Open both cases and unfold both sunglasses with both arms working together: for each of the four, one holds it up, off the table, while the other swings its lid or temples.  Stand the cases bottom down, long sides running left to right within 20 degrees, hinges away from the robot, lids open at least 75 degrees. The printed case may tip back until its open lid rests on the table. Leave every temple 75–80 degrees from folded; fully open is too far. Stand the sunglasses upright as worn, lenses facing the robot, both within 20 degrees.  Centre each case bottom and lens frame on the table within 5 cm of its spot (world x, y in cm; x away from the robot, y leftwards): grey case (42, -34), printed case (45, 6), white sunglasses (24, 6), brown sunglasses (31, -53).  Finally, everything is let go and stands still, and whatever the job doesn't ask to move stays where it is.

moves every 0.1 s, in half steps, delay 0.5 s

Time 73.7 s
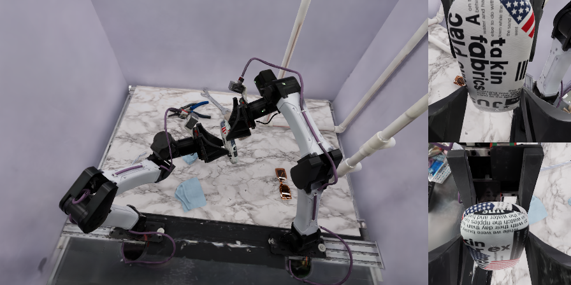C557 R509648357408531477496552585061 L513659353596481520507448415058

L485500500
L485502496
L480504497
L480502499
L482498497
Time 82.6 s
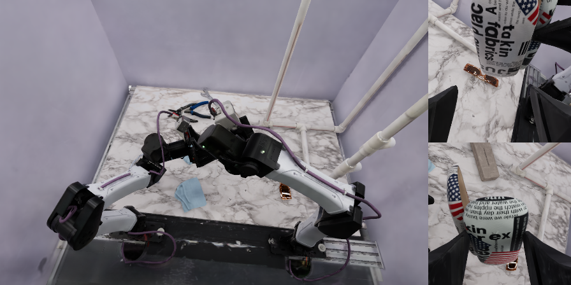C557 R519644351507547588587453518059 L504662352596490526517446417077

R461516512509436467490 L459510520453508527494
R456512515515434469490 L471516531454510523490
R454510516519434470490 L475516537457510519494
R452508516523434471490 L484520543460510518489
R450504515526434472490 L488514544463512515493
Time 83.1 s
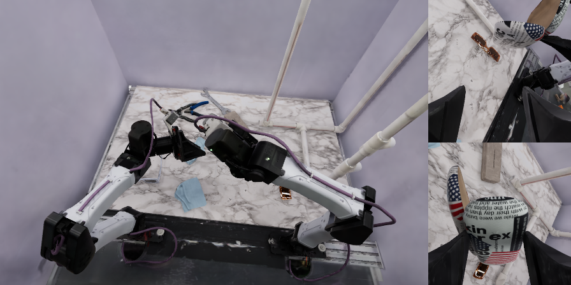C557 R517650351491550586563436544059 L491663353594513530531432434063

R444498514532434474490 L497508549472514511490
R445496512534434474490 L500512552475514508494
R443492509540434476490 L506520547475514508490
R444488507542434476490 L509520542478514506493
R449490503543438479490 L512518530482516505490
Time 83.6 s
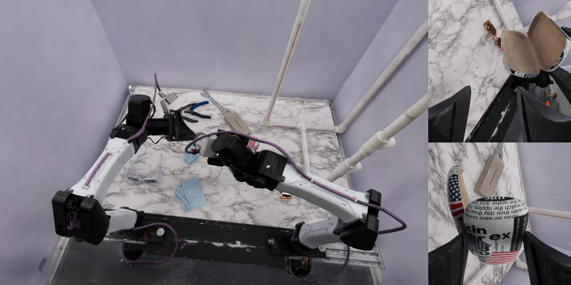C557 R512656352474550583527421556059 L486661365591531527541423451049

R454492500543442481490 L515518523484516506494
R463492498535454487490 L514518508486516505493
R470490496527464493490 L515516500489516503500
R476480497518474501490 L512516487491514502500
R482478497512482508490 L511512484492512500500
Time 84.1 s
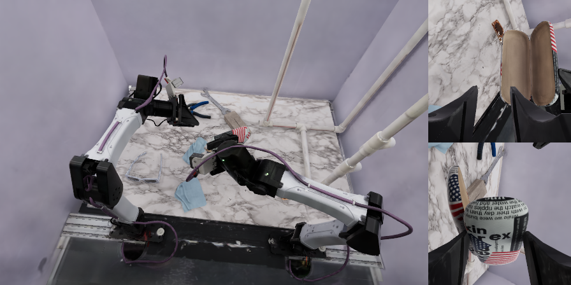C557 R506661353456545578490411545059 L487662379589540520545421458035

R488480497508486510490 L509510484494510498500
R491484495505490512490 L510510486495508496500
R491486495505490512490 L510510486495508496500
R493488496503492511490 L510510486495508496500
R493488496504492509490 L508510488495508496500
